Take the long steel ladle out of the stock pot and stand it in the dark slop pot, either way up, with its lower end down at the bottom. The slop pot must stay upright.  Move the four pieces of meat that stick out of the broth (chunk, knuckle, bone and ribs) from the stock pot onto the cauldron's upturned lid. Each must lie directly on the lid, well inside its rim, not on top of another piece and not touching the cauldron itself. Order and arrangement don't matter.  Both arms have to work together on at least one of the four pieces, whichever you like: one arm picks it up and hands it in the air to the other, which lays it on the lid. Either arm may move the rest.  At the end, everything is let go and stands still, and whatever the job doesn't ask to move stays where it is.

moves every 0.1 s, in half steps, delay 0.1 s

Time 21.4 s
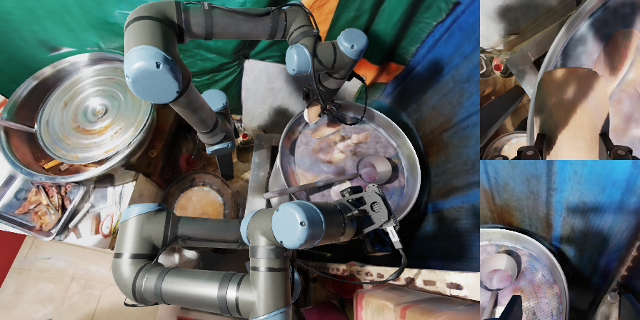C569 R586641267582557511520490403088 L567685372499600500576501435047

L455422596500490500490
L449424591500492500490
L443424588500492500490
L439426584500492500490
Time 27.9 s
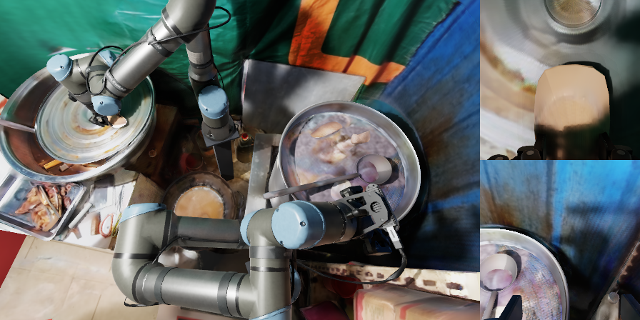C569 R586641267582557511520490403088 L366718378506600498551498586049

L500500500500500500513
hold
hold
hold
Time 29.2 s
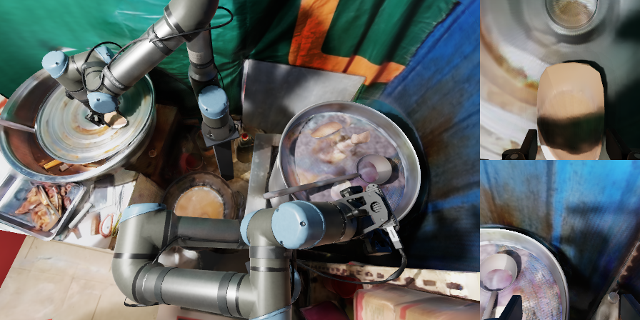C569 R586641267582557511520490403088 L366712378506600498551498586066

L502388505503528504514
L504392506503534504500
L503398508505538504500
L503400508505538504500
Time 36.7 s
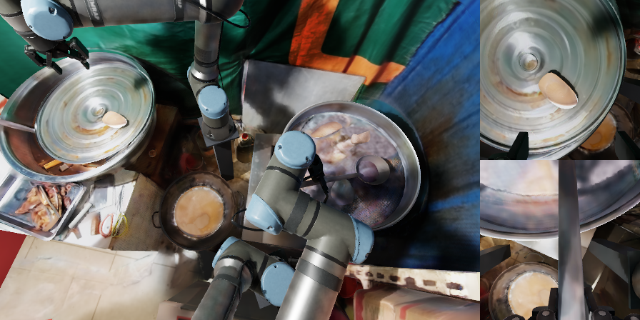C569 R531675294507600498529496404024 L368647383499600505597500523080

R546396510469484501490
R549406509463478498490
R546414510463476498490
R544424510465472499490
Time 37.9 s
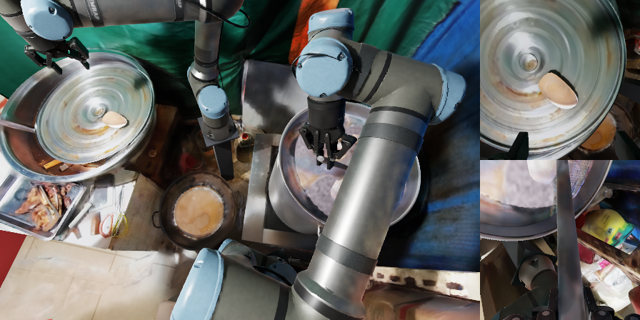C569 R554635299520581445567448448024 L368647383499600505597500523080

R541460510468470507490
R541462510469468505490
R541462512471468506490
R541464512471466506490
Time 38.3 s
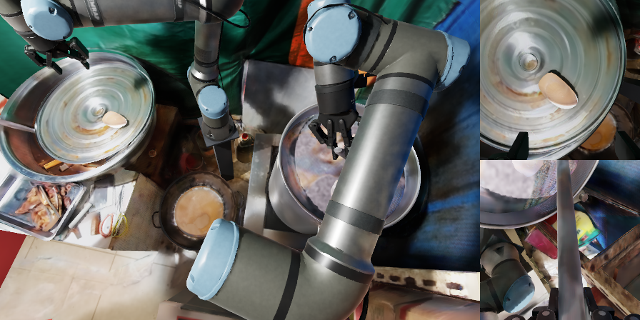C569 R562627301529570434577443474024 L368647383499600505597500523080

R543464511472466509490
R543464511472466509490
R542464513473466510490
R542466513475464511490
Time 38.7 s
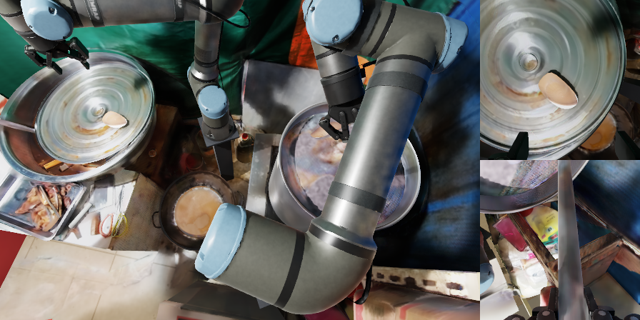C569 R570621303540559430583445501024 L368647383499600505597500523080

R544468514477462511490
R545468512476464513490
R544468514478464514490
R544468514478464514490
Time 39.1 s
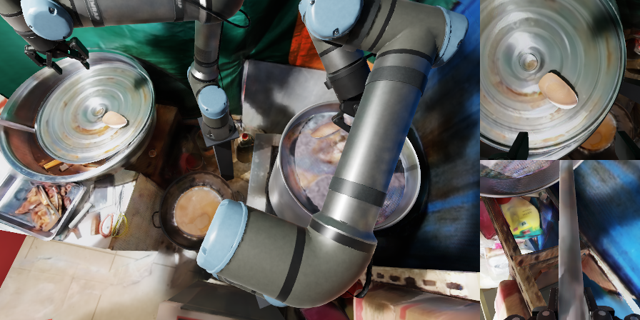C569 R578615306552552433584453529024 L368647383499600505597500523080

R544468514479462512490
R541466510481462513490
R540466510482462516490
R533466509483464517490
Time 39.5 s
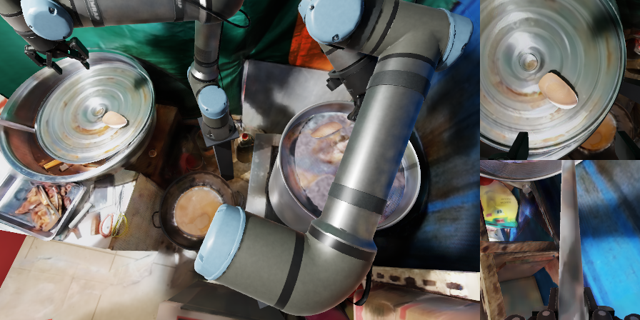C569 R586609308563549440577466554024 L368647383499600505597500523080

R530466507483464517490
R523464507487464518490
R520462505488462521490
R512462503492462523490
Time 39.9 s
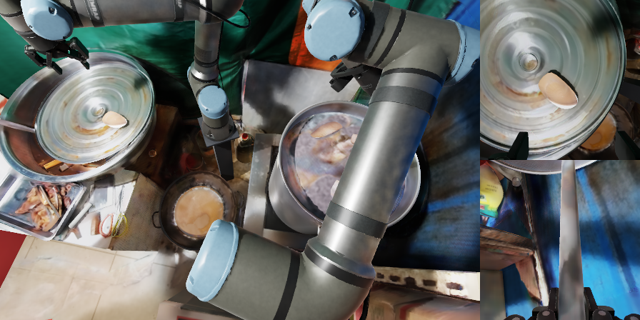C569 R591603310570551451566481573024 L368647383499600505597500523080

R506464501492462523490
R496462503493464523490
R489460504493464523490
R475454506497462521490
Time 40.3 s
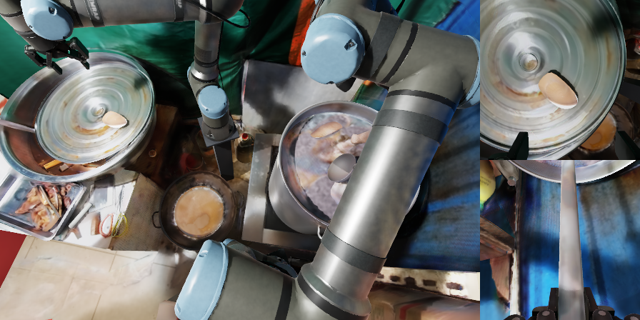C569 R592596311572560465548494588024 L368647383499600505597500523080

R464450507496460518490
R441442512498460510490
R426438516499460506490
R415436518502460501490
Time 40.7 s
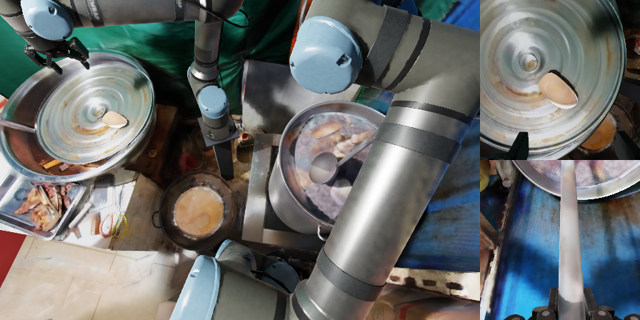C569 R584587313572567481525501597024 L368647383499600505597500523080

R413436517502462501490
R413436517500464500490
R413436517500464500490
R414440519500462500490
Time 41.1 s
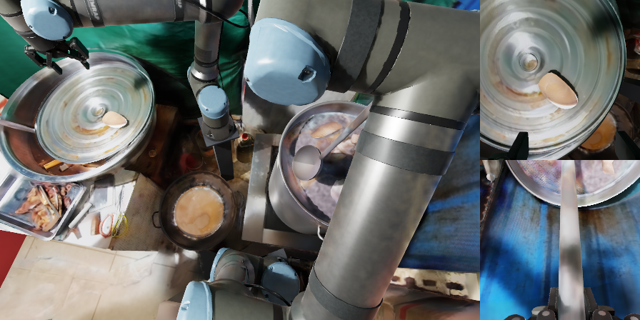C569 R569575316574567499501500600024 L368647383499600505597500523080

R412440519500462500490
R444462511500476500490
R478484505500490500490
hold
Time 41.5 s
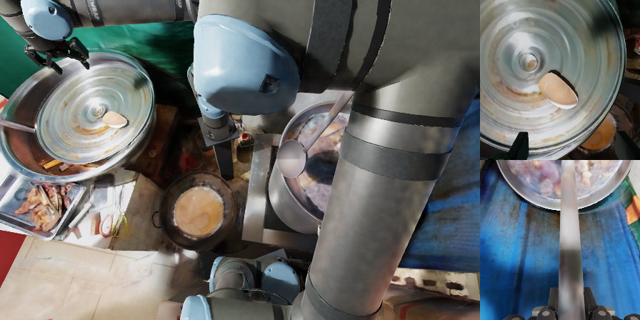C569 R556566319573567513482500598024 L368647383499600505597500523080

hold
hold
hold
R491506505
R471528520501498503490
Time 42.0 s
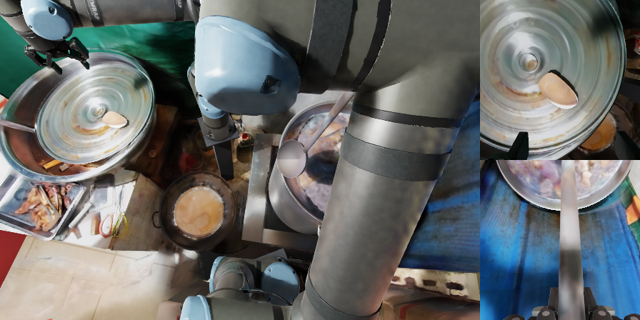C569 R556567319573567514482500598024 L368647383499600505597500523080

R438562539500494504490
R399598555499488506490
R364626560498486508490
R333652550498484508490
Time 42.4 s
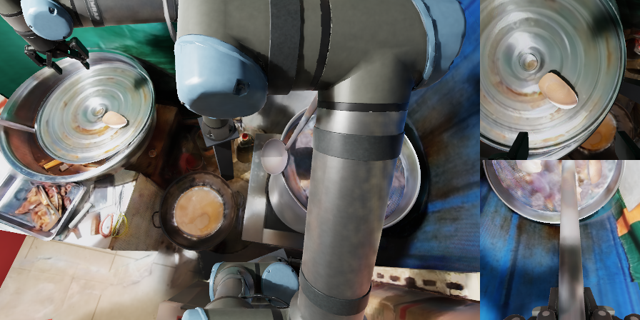C569 R543579326570569517477499597024 L368647383499600505597500523080

R309674530498484508490
R291692499497482505490
R286702466496484503490
R292706430497484501490
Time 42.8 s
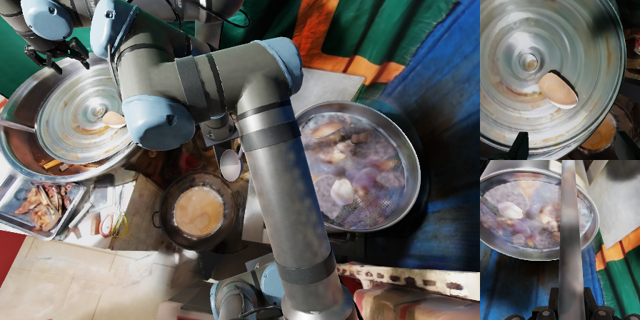C569 R508611330565572523467499594024 L368647383499600505597500523080

R312704397499484497490
R339696372500482496490
R372682359501484494490
R405664354503486493490
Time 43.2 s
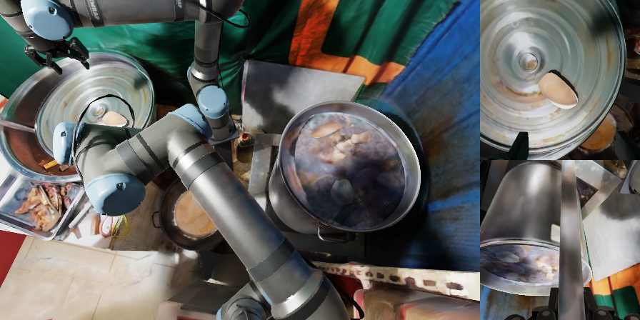C569 R475648311563572529457501590024 L368647383499600505597500523080

R434640363505488494490
R460612382505490494490
R478582410504492495490
R491550443503494495490
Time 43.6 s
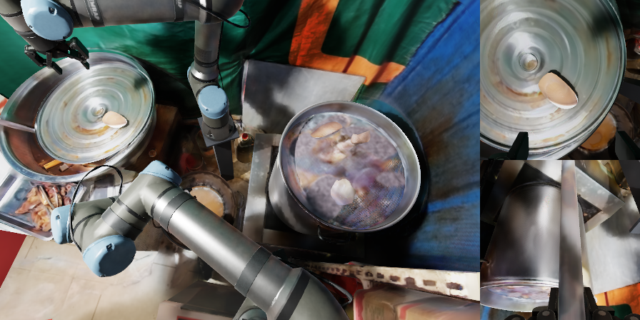C569 R463673287564568536451500587024 L368647383499600505597500523080

R496522476
R498506495
hold
hold
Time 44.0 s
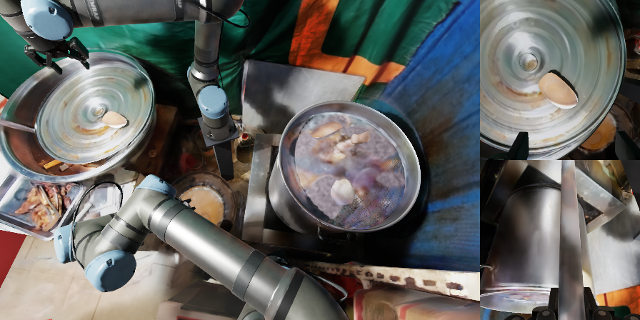C569 R462677282564567538449500586024 L368647383499600505597500523080

hold
R499504502
R491516509499502502490
R481534522
R472554536496502503490
R465572546494500504490
R462590557493502506490
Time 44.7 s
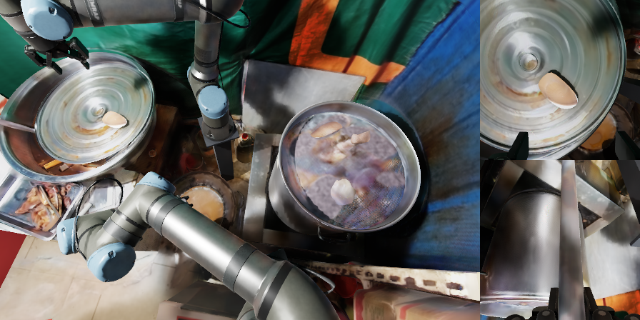C569 R458684286564568537450500586024 L368647383499600505597500523080

R459608565493502506490
R462622573493502506490
R467636575493502506490
R474648579495502506490
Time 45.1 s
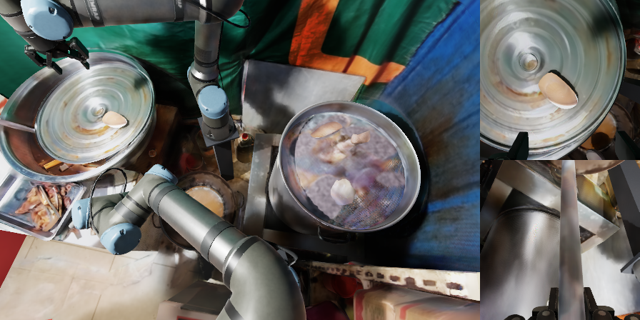C569 R451704298561572533450502587024 L368647383499600505597500523080

R481658579495502506490
R490666579494502508490
R501670578492502507490
R513674572494500508490
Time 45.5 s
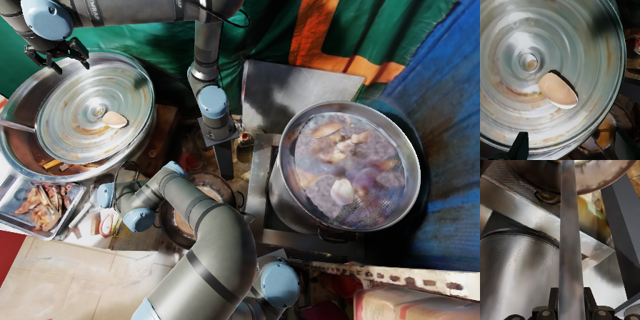C569 R448733313558576530451503587024 L368647383499600505597500523080

R523672564494500508490
R532670555496500509490
R542664546494500508490
R549658536497500507490
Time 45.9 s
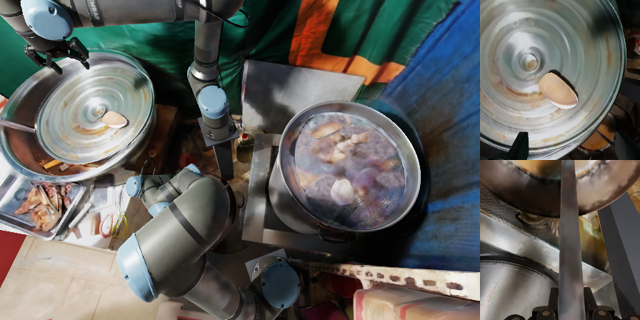C569 R452764325554580528451503587024 L368647383499600505597500523080

R554648525497500507490
R556638517499500506490
R558626509497498505490
R558612503497498505490
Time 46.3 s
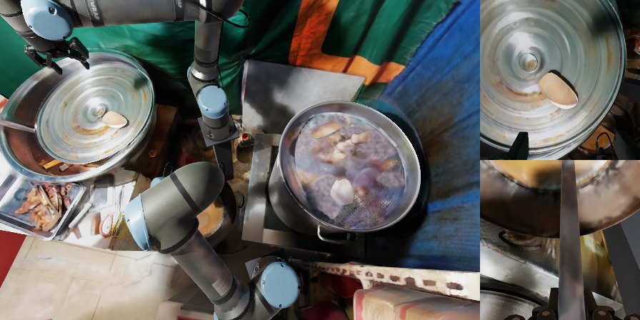C569 R461790330550582527451502587024 L368647383499600505597500523080

R554598497
R550584492500500504490
R542570491
R536554490500498504490
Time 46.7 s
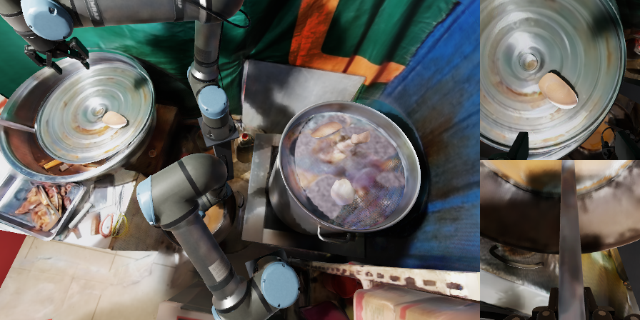C569 R471808330548584527450501587024 L368647383499600505597500523080

R526538492
R516522494
R508510497
R503504499
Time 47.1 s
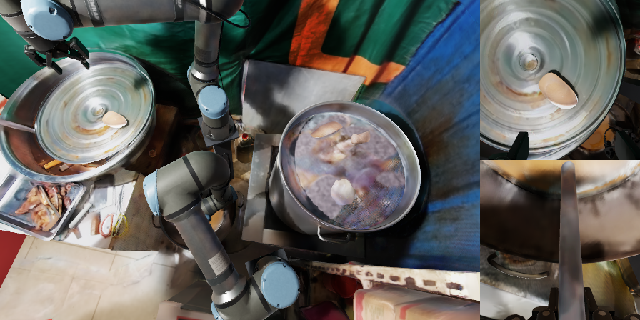C569 R475814328546584527449500586024 L368647383499600505597500523080

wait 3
R501504498
R501504498
R500504500
R499504502
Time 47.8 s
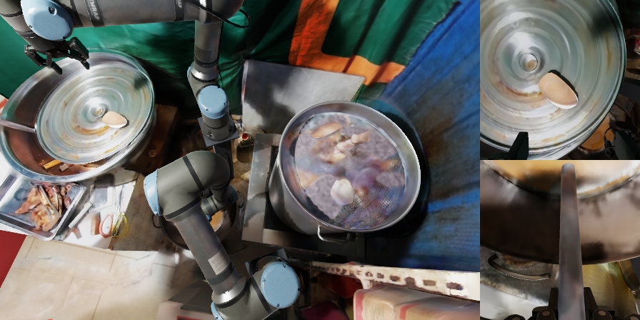C569 R475815328546584527449500586024 L368647383499600505597500523080

R500506500
R500504500
R500504500
R500504500
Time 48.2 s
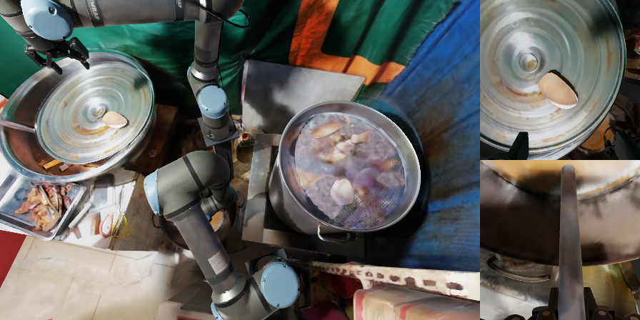C569 R475816328546584527449500586024 L368647383499600505597500523080

R500506500
R500504500
R500504500
R500504500
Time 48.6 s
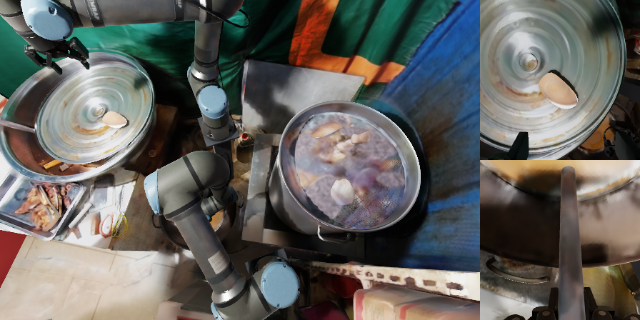C569 R475816328546584527449500586024 L368647383499600505597500523080

R500506500
R499506502
R500504500
R500504500
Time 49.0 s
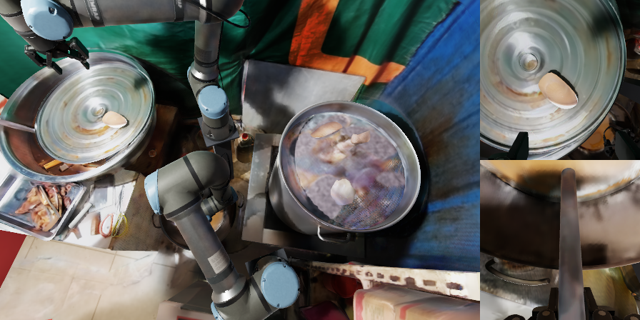C569 R475817328546584527449500586024 L368647383499600505597500523080

R500504500
R500506500
R500504500
R500504500
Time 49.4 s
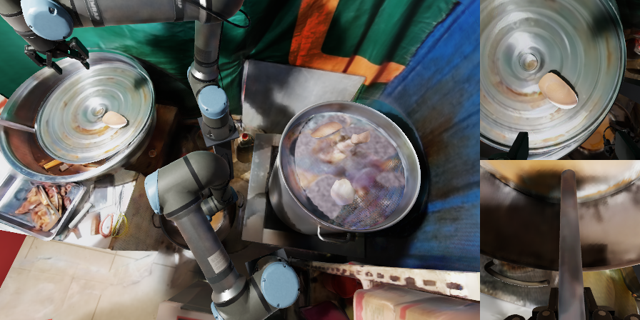C569 R475818328546584527449500586024 L368647383499600505597500523080

R500504500
R500506500
R500506500
R500504500
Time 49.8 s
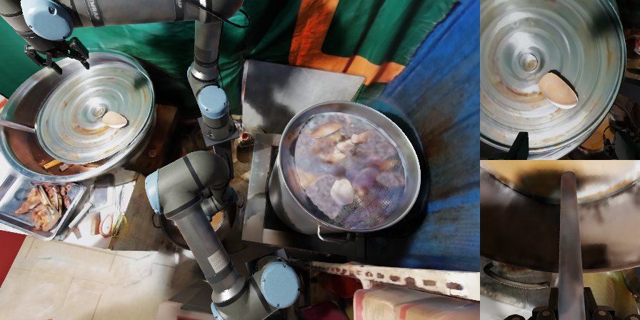C569 R475819328546584527449500586024 L368647383499600505597500523080

R500504500
R500504500
R500504500
R500504500
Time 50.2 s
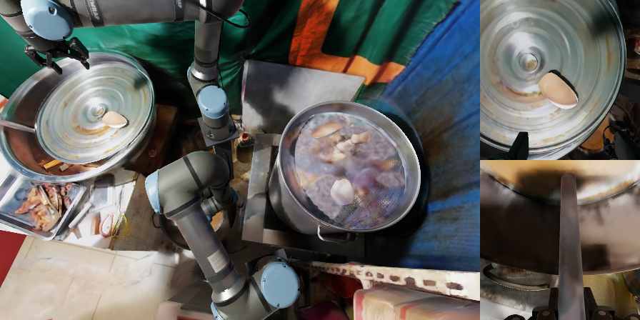C569 R475820328546584527449500586024 L368647383499600505597500523080

R500506500
R500504500
R500504500
R500504500
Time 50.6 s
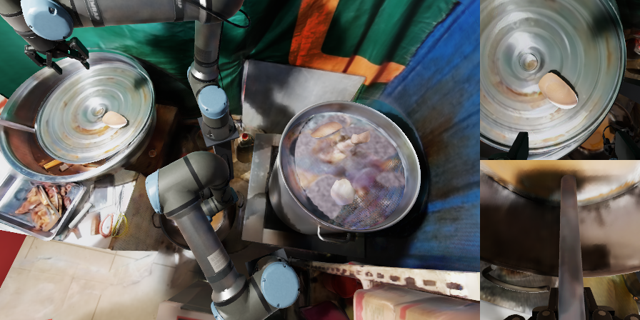C569 R475821328546584527449500586024 L368647383499600505597500523080

R499506502
R499504502
R500504500
R501504498
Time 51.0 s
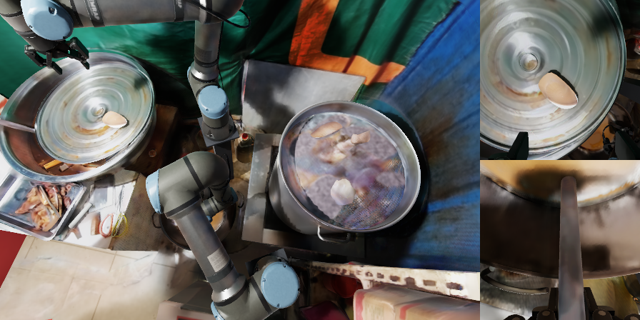C569 R475821328546584527449500586024 L368647383499600505597500523080

R500506500
R500506500
R500504500
R500504500
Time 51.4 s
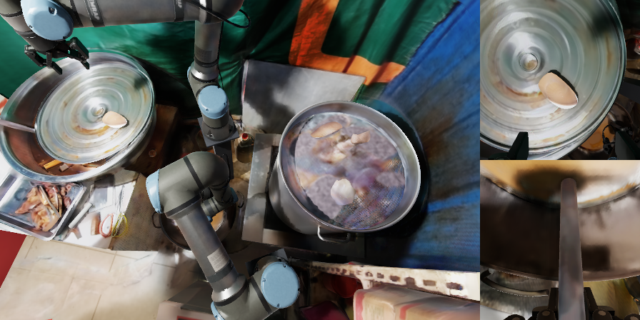C569 R475822328546584527449500586024 L368647383499600505597500523080

R500504500
R500504500
R500504500
R499506502
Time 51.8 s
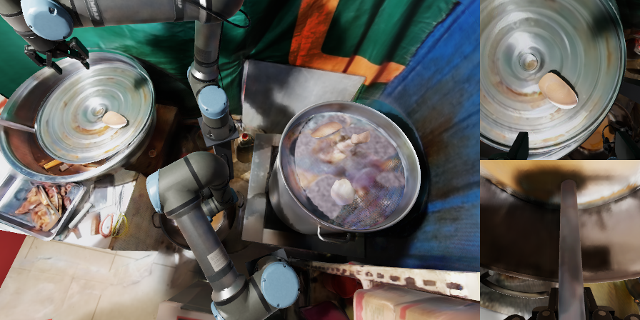C569 R475823328546584527449500586024 L368647383499600505597500523080

R500506500
R500504500
R500500500
hold
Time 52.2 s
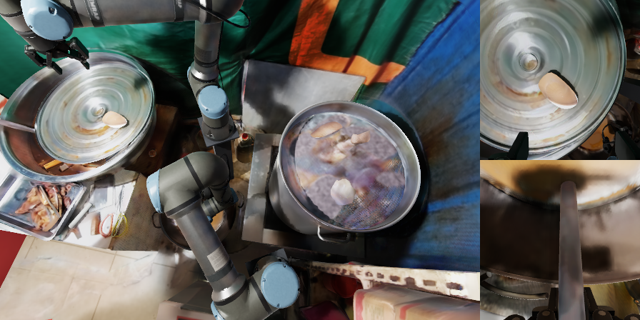C569 R475824328546584527449500586024 L368647383499600505597500523080

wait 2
R500500500500500500540
R500500500500500500540
R500500500500500500540
R500500500500500500538
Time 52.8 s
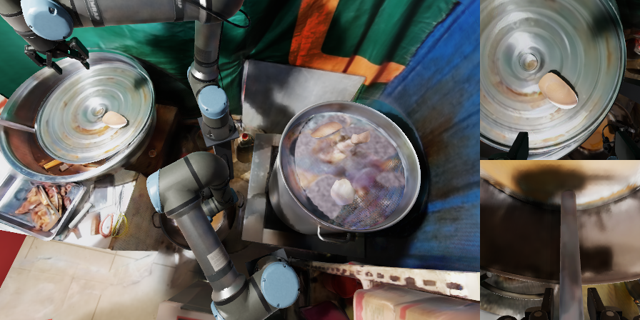C569 R475824328546584527449500586040 L368647383499600505597500523080

R500500500500500500525
R500500500500500500512
hold
hold
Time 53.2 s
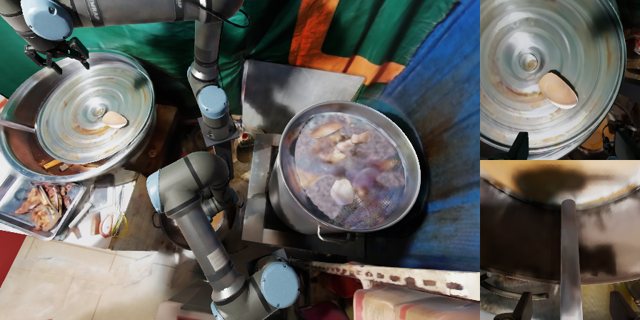C569 R475824328546584527449500586072 L368647383499600505597500523080

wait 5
R493476497
R488450492
R476414489
R473398487
R469388486
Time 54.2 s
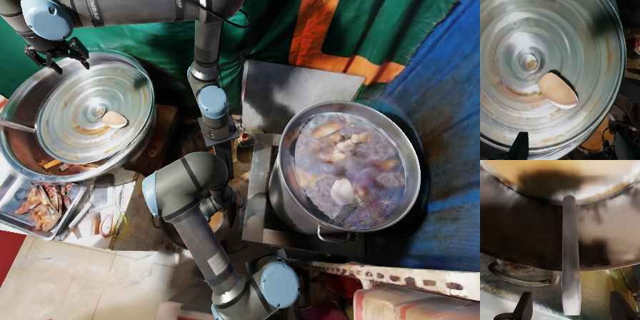C569 R473814327546584527449500586072 L368647383499600505597500523080

R472388485
R480396491
R491402496
R497396501
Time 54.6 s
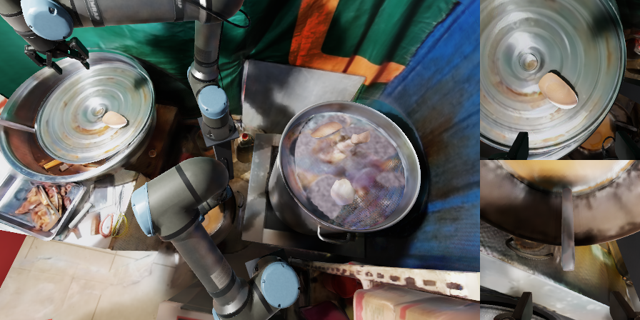C569 R469794324546584527449500586072 L368647383499600505597500523080

R499382502
R499372502
R500370500
R502370501
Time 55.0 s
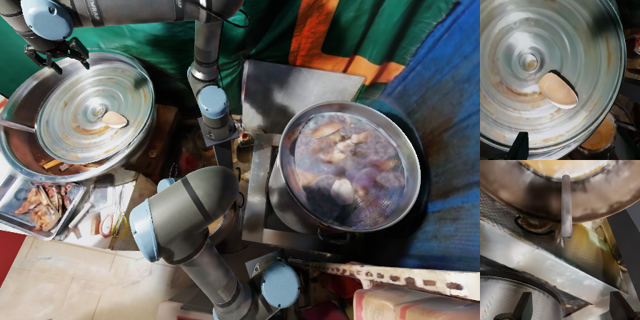C569 R469773324546584527449500586072 L368647383499600505597500523080

R502372501
R505374503497500501500
R507372503
R514372509496498503486
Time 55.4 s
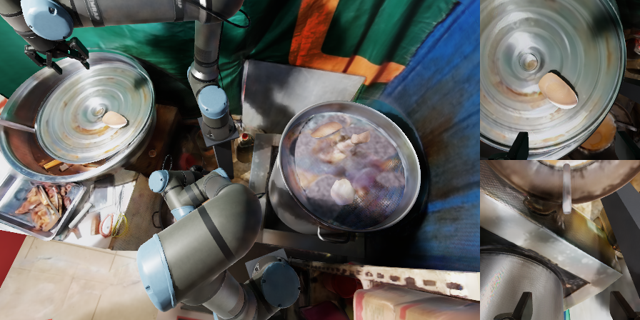C569 R470750324546585526449501586072 L368647383499600505597500523080

R516372508496498503486
R532380513489498506487
R543384516486498507500
R570404526480494510500
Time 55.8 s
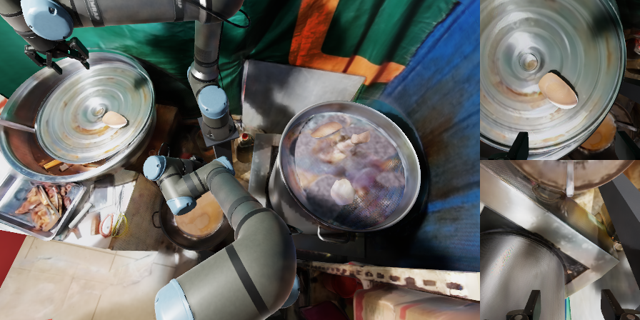C569 R474728326544587522448504585058 L368647383499600505597500523080

R585418531476492513500
R598428535475490517500
R597426534476490518500
R597426534480488519500
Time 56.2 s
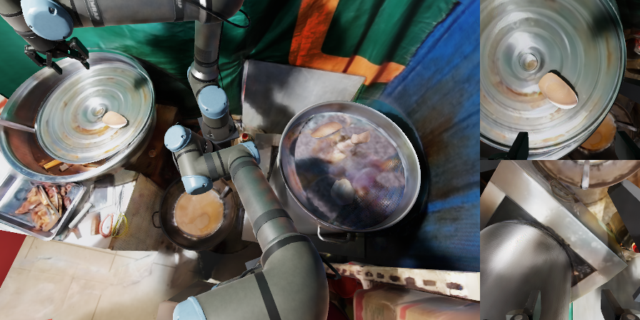C569 R489713331536593511443512581058 L368647383499600505597500523080

R595426533481488522500
R597426534485486524500
R595426533487486523500
R596428536492486523500
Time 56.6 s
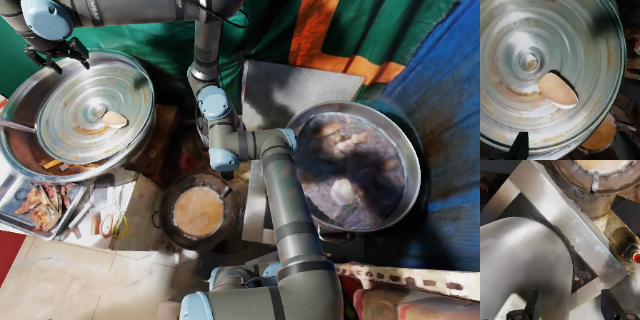C569 R507699338522598502435513575058 L368647383499600505597500523080

R594428535493486523500
R596426536497486525500
R597426534500484524500
R561452522502490514500
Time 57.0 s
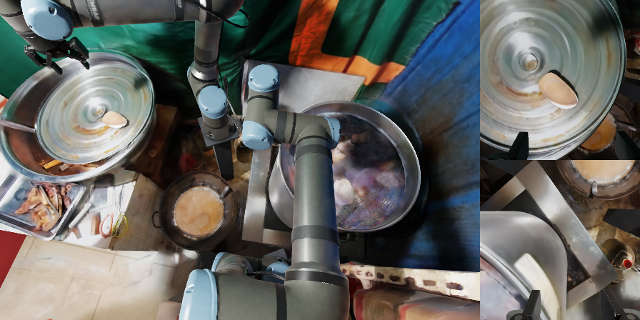C569 R524686344506600499427506568058 L368647383499600505597500523080

R524480509502496505500
hold
hold
hold
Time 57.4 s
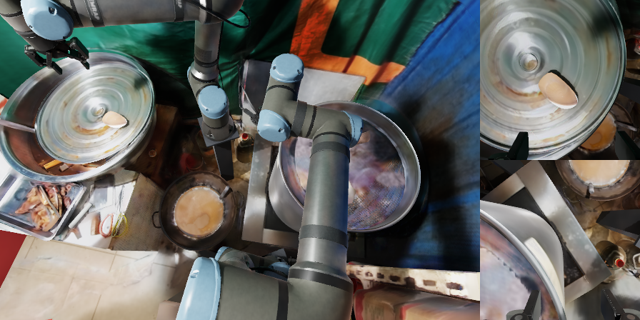C569 R530682346502600500425502566058 L368647383499600505597500523080

R529510518500508500500
R606536562499526502500
R704574606501548503500
R775606615501560503500
R689576568501540503500
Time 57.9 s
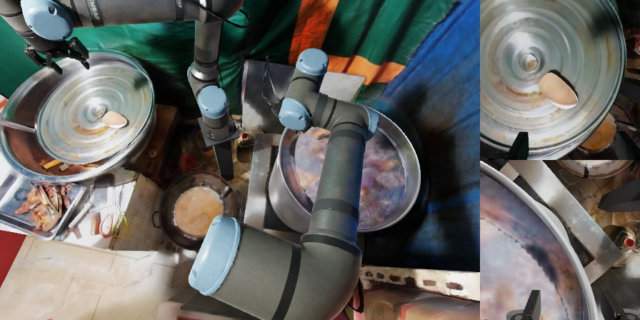C569 R553691359501600500439501579058 L368647383499600505597500523080

R670572542499536502500
R624554523502526501500
R604546518500522500500
R525512503
